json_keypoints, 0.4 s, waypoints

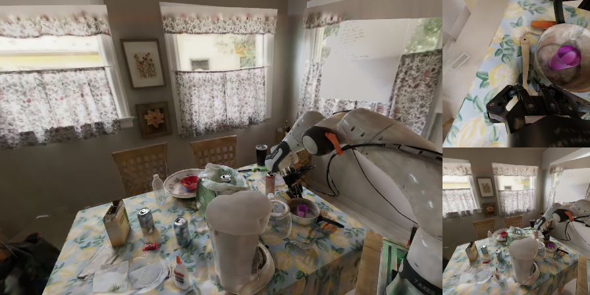R 447 -393 15, -50 7 -86, 12 99 1, 34. Camera 158 552 722, 63 -68 -36, -75 -66 -7
{"arm": {"points": [506.5, -401.4, 118.9, 443.5, -419.6, 14.9, 449.8, -366.2, 15.6]}}

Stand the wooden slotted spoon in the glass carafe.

{"arm": {"points": [511.2, -407.3, 109.7, 449.6, -427.0, 5.1, 456.4, -373.4, 4.9]}}
